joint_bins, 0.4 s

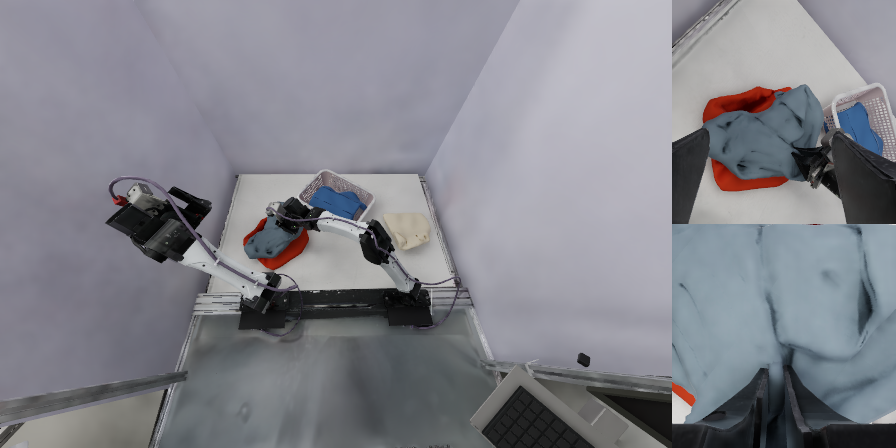R joints 59 134 116 -25 -11 -14, 298 230 117, 22 72 -66, 97 -24 6, 10. L joints 65 63 101 -75 42 -9, 187 430 420, 86 27 -44, 48 -71 52, 87. Camera -177 32 955, 51 -4 -86, -3 -100 3

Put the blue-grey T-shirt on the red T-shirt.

128 126 124 131 127 127 73 128 128 128 128 128 128 254
